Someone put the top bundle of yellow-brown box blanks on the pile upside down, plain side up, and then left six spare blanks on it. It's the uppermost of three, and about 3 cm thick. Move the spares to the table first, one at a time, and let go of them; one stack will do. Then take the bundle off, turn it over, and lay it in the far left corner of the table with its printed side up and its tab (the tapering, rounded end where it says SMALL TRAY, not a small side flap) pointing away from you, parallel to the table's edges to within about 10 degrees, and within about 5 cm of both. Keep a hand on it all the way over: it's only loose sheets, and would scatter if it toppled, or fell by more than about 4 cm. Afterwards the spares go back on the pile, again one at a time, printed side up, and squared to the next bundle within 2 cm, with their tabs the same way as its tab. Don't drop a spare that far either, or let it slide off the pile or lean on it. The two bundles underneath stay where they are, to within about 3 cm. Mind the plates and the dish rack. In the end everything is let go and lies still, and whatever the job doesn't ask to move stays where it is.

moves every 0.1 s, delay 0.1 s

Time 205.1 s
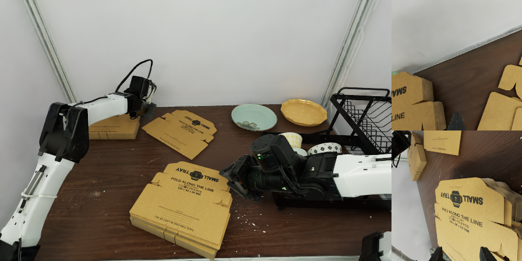C541 R513633359439559554551580470039 L443651459498567574591533474000

R476483586512510518500 L507532490490503504500
R477486584511510516500 L499532496492502503500
R477488583511509515500 L498533498493501502500
R475487584512507515500 L498534497494501502500
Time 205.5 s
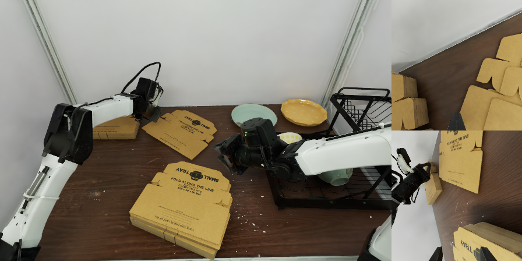C541 R509635384442549565539587470039 L445653457498569572590533471000

R475488585514506516500 L498532497494501502500
R479508572511504512500 L498530498495501502500
R483528557508503509500 L498530498495501501500
R488544531503501504500 L498532497495501501500
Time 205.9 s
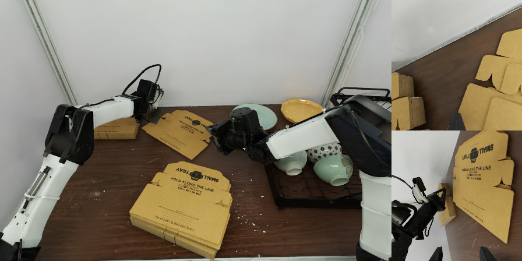C541 R505641408444540573530592473039 L445655457498570571590533470000

R490551515501499502500 L498532496495501501500
R492539506500499502500 L498534496495501501500
R492526505501499502500 L497535494495501502500
R492509505502499503500 L497533495495501501500
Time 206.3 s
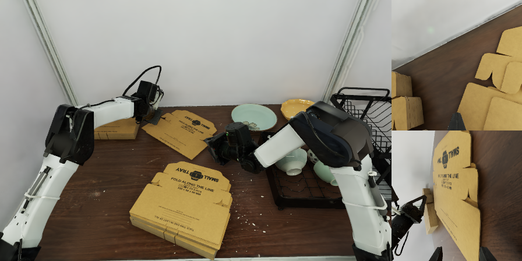C541 R505660409446545571533589469039 L445656456498570571590533470000

R492498506503499504500 L497532495495501501500
R492492506504499504500 L498526497496501501500
R492491506504499504500 L498524497496501501500
R493493505504499504500 L498524497496501501500
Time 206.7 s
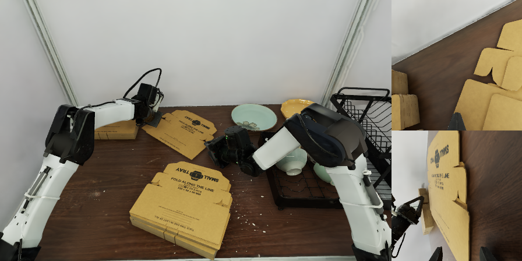C541 R505661410445545571533589469039 L445658456498570571589533470000

R493494505503499504500 L498525497495501501500
R494495504503500503500 L498524497496501501500
R496498503 L498521497496501501500
R498499501 L498511498
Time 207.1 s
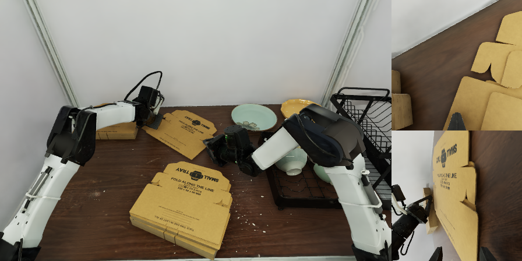C541 R503659411444541572531591472039 L445663455498572569589533469000

L498504499
L498503499
R499501498 L498504499
L498504499
